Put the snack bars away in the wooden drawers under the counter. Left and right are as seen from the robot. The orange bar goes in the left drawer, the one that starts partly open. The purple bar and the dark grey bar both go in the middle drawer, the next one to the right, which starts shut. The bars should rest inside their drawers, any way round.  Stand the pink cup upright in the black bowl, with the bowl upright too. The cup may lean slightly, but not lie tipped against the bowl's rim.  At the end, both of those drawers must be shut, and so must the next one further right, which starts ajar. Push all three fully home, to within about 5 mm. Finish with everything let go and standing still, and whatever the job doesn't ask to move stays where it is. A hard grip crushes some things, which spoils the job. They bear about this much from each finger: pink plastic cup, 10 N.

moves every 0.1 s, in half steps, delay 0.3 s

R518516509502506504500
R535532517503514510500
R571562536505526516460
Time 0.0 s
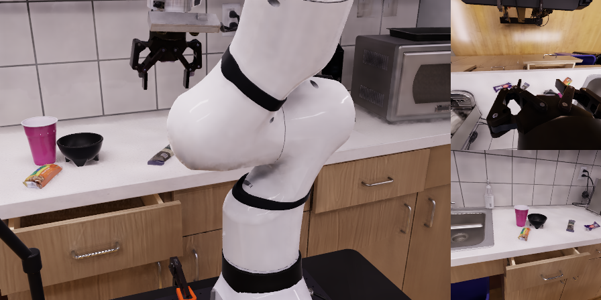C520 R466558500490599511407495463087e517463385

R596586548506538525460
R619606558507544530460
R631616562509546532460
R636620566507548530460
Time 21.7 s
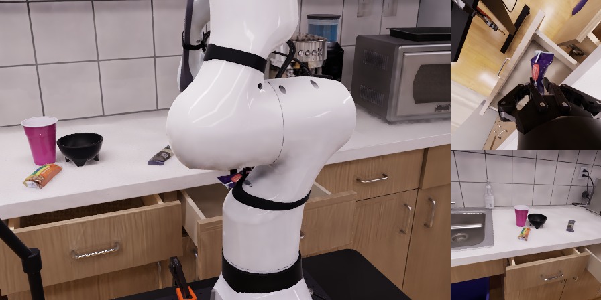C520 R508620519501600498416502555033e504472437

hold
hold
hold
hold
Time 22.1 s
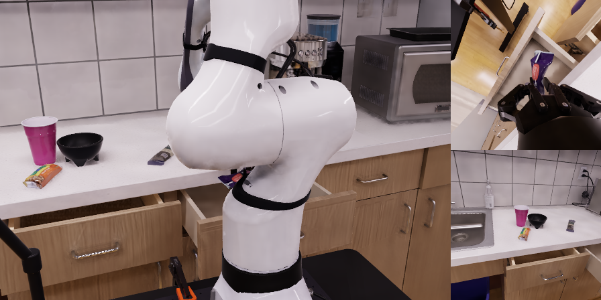C520 R509620520500600500416500554033e504472437

R498522499
R498542499
R497578498
R500606497
R501626498
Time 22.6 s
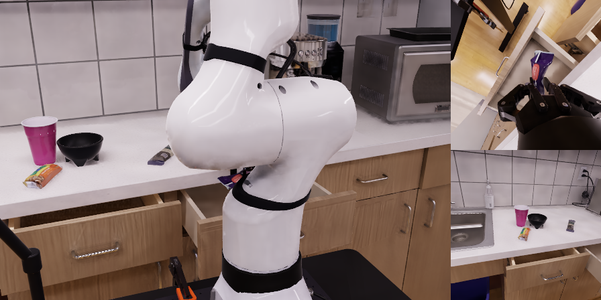C520 R508621520500600500416500554033e503473438

R503636502
R503632512
R501628518
R500604523
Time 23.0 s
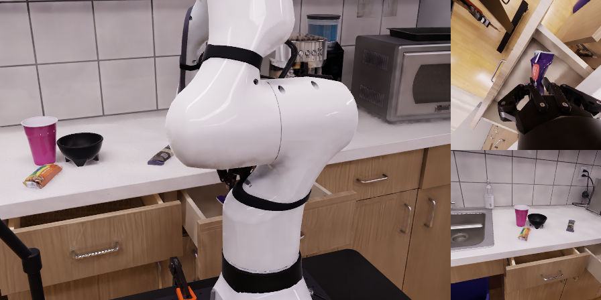C520 R508635517500600500416500555033e502479447

R500582523
R499558522
R497544520
R498526519
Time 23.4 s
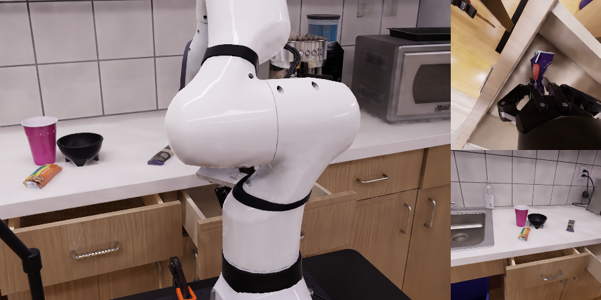C520 R508654517501600500416501555033e501491459

R497516518
R498504516499498502527
R498498513499498502527
R497496510499500502527
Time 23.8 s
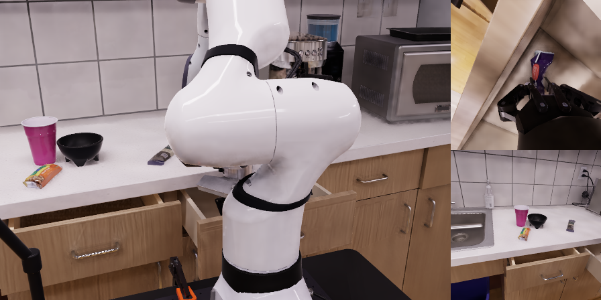C520 R508659517501600500416501555033e501496463

R498494509499500502518
R497472508499500502508
R497448508
R497402508
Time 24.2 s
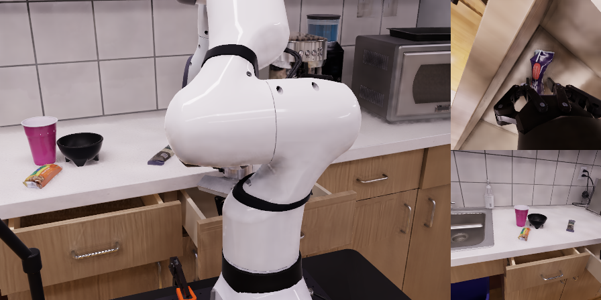C520 R508659518501600500416500554060e501496463

R497360500
R496324489
R492302481
R466302479494496501500
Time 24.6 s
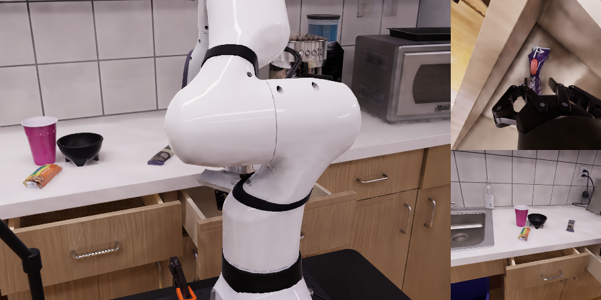C520 R509653521500600502416499555059e501493460

R442310481494492501500
R411340508496488499506
R393368532494486498506
R386396561495486496500
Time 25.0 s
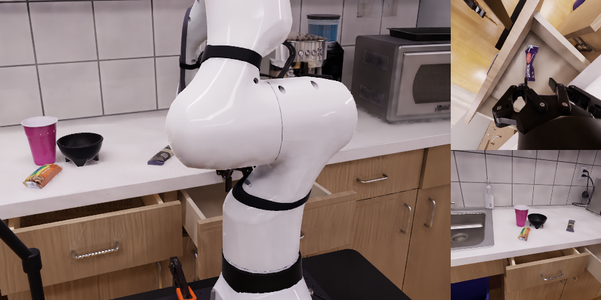C520 R507628524500600502415499552059e500479446

R387416590495486494500
R388430608493486492500
R389442619494488491500
R389452629494488491500
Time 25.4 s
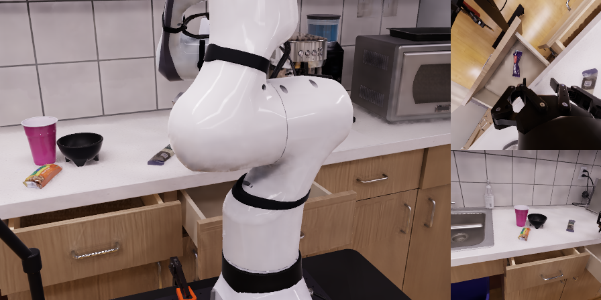C520 R490608529497600503411496545066e500472435

R390460635493488490500
R397494628493490490500
R406526620496492489500
R438560588496496489500
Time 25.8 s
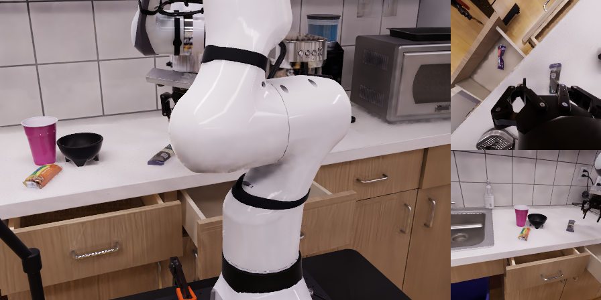C520 R469596547496600502407495536066e494477441

R464578558494498491500e468582571
R486558532495502494500e482556549
R497530520496504495500
R502502517499504494500
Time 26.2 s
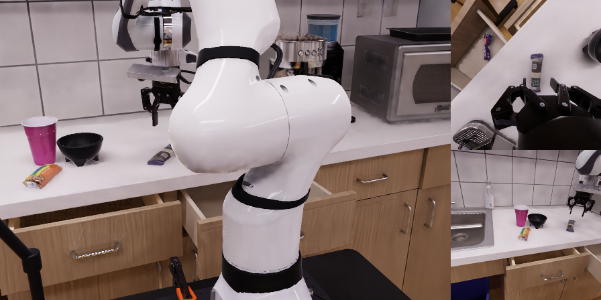C520 R458601560498600502405497531066e488487451

R500490513499504494500
R498490509499504494500
R501492506499504494500
R503496502498502493500
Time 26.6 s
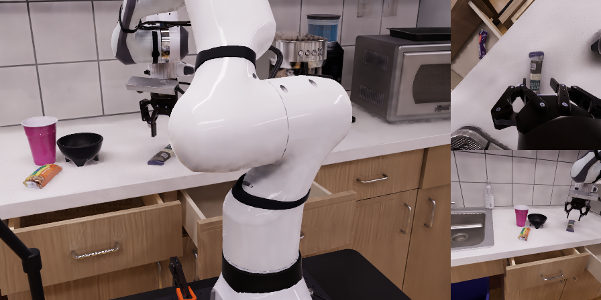C520 R457606562498600500405498531066e486492455

R504500501496502495500
hold
hold
hold
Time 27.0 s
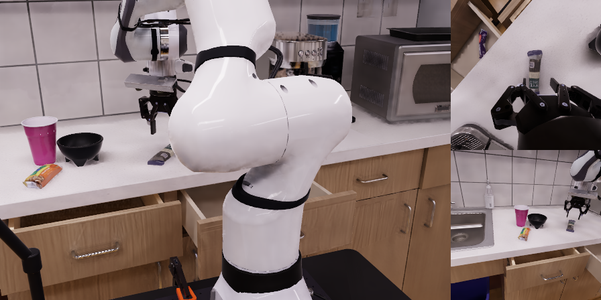C520 R457605562499600500405499532066e486492456

hold
hold
hold
hold
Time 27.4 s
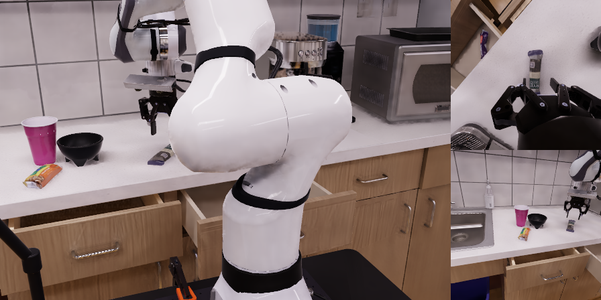C520 R457605563500600499405500532066e486493456

R501520496500496500500
R500540493500494500500
R500560493500492500500
R500572497502492501500
R499568502504494501500
R500560503505494504500
R498544503505496504500
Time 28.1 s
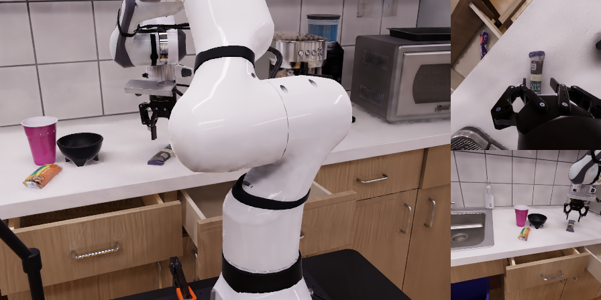C520 R457611561501600498405502532066e485495458

R498532503505496504500
R498516503505496504460
R495506504505496504460
R495504504505496504460
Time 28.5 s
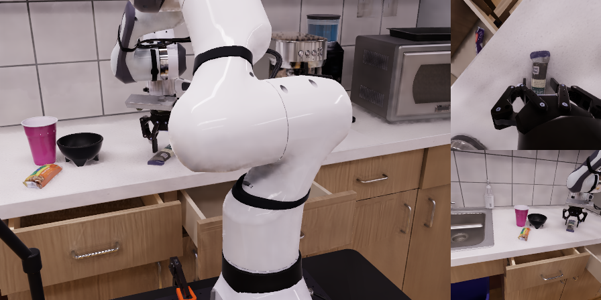C520 R458619561502600498405503531066e484498460

R500508500503496502460
R501484498503496502460
R501460498503496502460
R520426490503498502460
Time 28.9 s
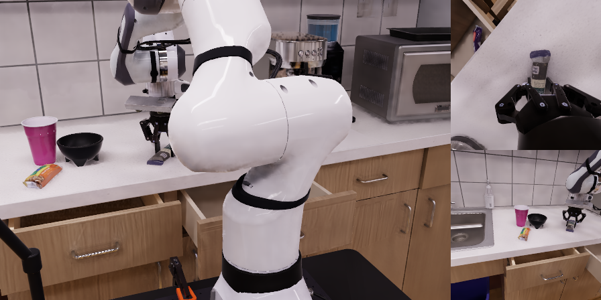C520 R457619562502600498405502531044e484499460

R539394482503500502490
R593412460500504503490
R640442435500510503490
R674476416499512502490
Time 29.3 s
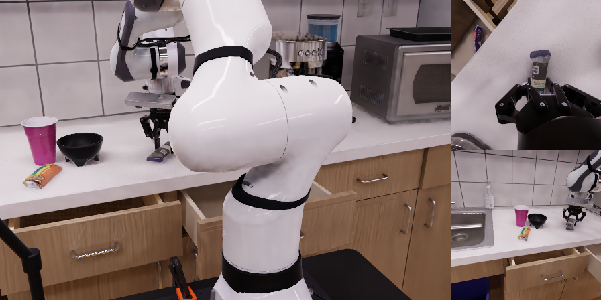C520 R458613563501600500405501531044e486496458

R687498406500512503490
R683504405502512504490
R675502405504512505490
R669498407504512505490
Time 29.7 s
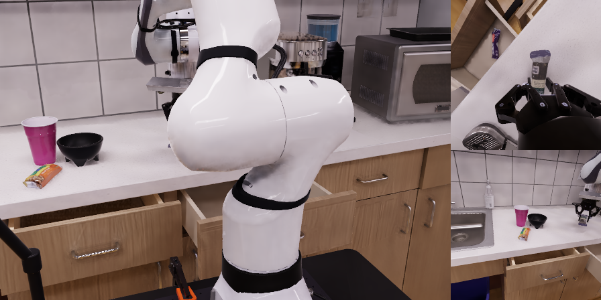C520 R477606559502600499407502537044e492488454

R665496409505512506490
R663496411506514505490
R662498412508514506490
R646520420508512506490
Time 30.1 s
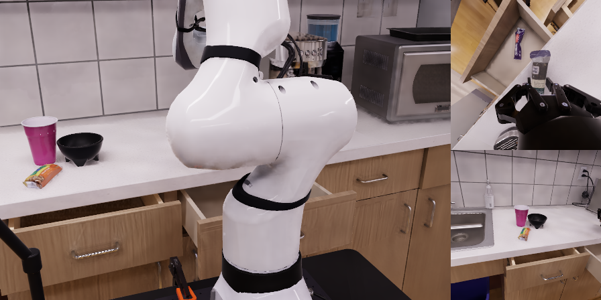C520 R506608549503600497411504545044e501481449

R629540430508512506490
R582560449508508506490
R540572467506504505490
R509556484508500503490
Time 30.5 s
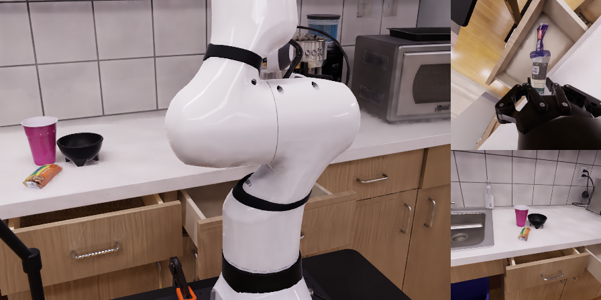C520 R533610538503600497415504552044e509477446

R494536495508498503490
R490516500508498503490
R494502501508498503490
R497498500508500503490
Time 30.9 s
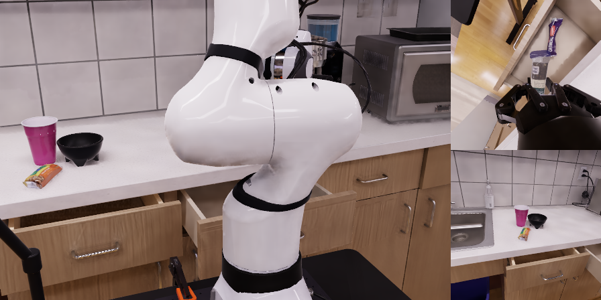C520 R541620533502600497416503554044e511479448

R498498499508500503490
R498498496506500502490
R499498492
R499496492
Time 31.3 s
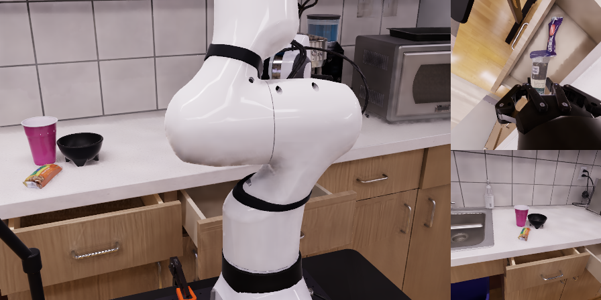C520 R541620534501600498416502554044e511480449

R498494493
R498494496
R498494499
hold
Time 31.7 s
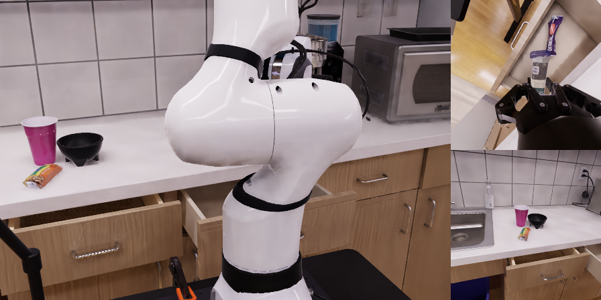C520 R541621533500600500416501554044e511479448

hold
hold
hold
hold
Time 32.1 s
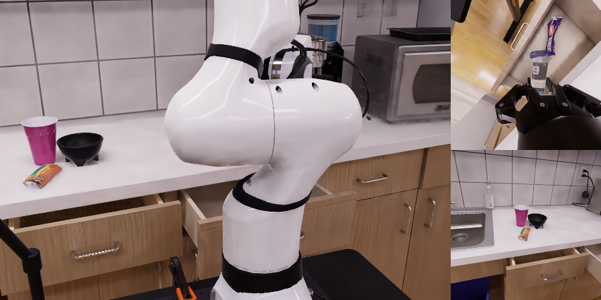C520 R541620533500600500416500554044e511479448

R502524501
R502546501
R502582504
R502614507
R504636508
R507646510
R508644516
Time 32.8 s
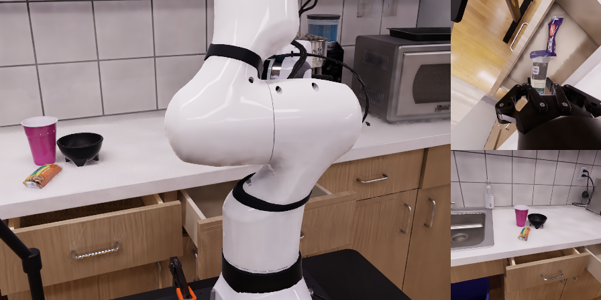C520 R540626532500600500416500554044e511482451

R509638522
R506614525
R505592526
R505570526
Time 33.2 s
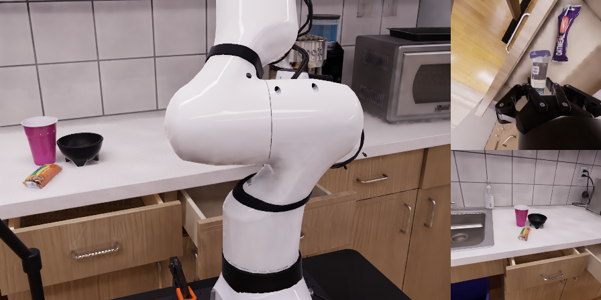C520 R540643530500600499416501554044e512490460

R503556525
R503538522
R503528520
R501518518502500501516
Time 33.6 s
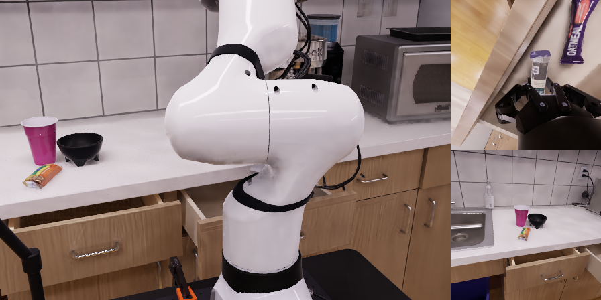C520 R541655530501600499416501554044e513499466

R499512517502500501516
R499508514500500503516
R499506514500500503509
R499482512
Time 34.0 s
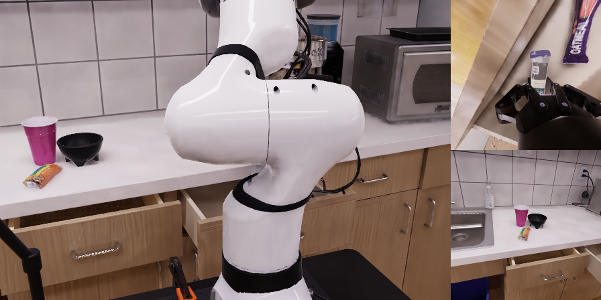C520 R541657531501600499416501554048e514501468

R500458510
R500408507
R497364500
R494326491497498500500
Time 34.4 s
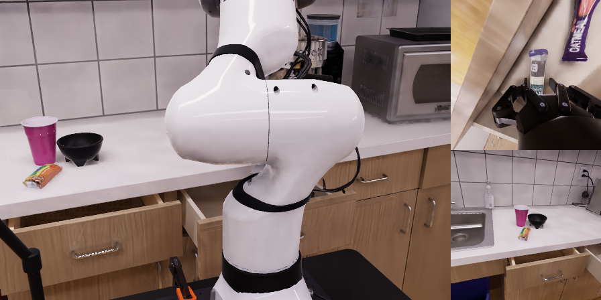C520 R541656533501600501416501554060e514499466

R490304480498496499500
R477348455514482488460
R468402433530470480460
R462466408534450478460
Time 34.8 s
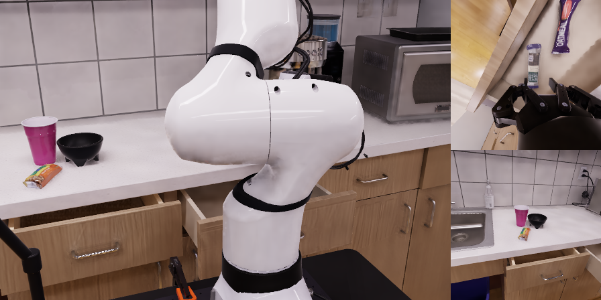C520 R542639537501600503416499553060e513491460

R464506395533436480460
R472506385521424486464
R486492383513420490475
R502470368496418492485
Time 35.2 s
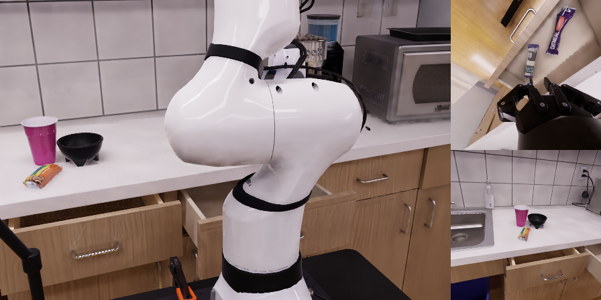C520 R538623531507598518408499539030e512478446

R510456354483418492495
R522472339468424493500
R527494329454430495500
R524552370458448496500
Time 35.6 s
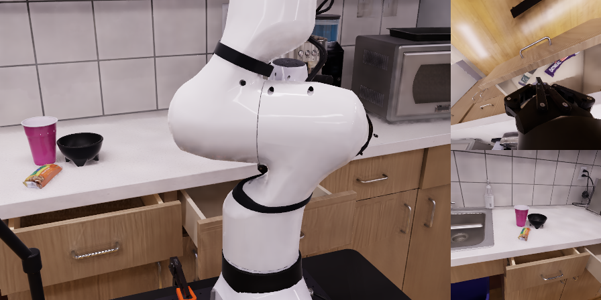C520 R536625511502597524400503495000e521472436

R521604413470466497500
R513646457481482498500
R504676485489492502500
R491652521494498501500
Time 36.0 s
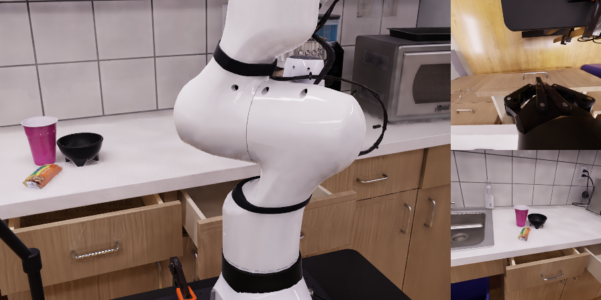C520 R540628489500600505406502465000e524470430

R486620548
R488576562
R490542566
R493522562
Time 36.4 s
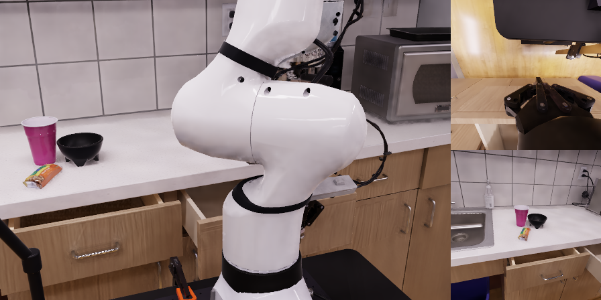C520 R539647486499600500408499462000e529479445

R492514557503502500500
R480514573512502501500
R467514596522504504500
R453516630537504508500
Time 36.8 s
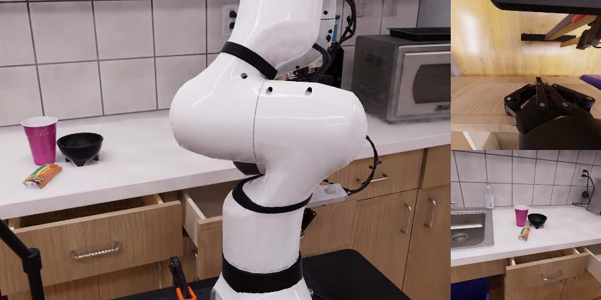C520 R537651493500600502408500461000e529485452

R442516659546504510500
R438516674550504513500
R434516679552504514500
R436516677550506513500
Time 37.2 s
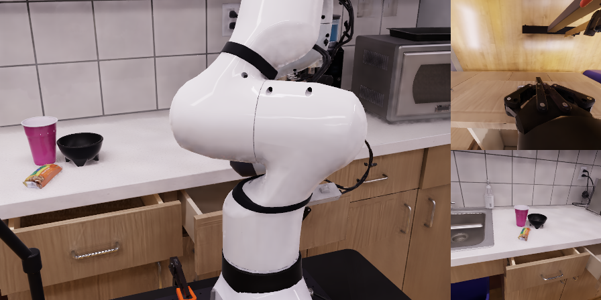C520 R533651503498599513408504462000e530489455

R438516671549506515500
R447516653536504512500
R451514636524504508500
R462512609512502507500
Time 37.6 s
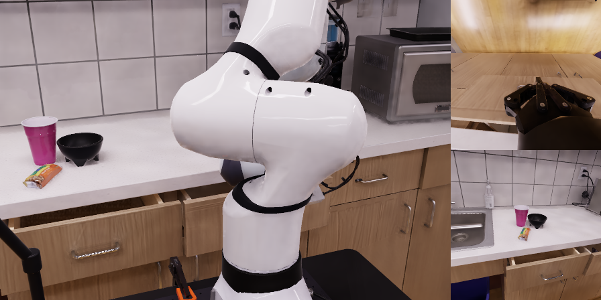C520 R526652521494594533407507463000e531496461

R467510590509502504500
R472508577505502504500
R475508566
R477508563
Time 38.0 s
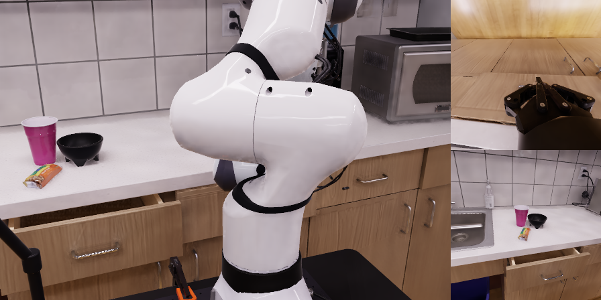C520 R520653537492589544407509465000e531503466

R478508561
R480508553
R484508543
R488508536
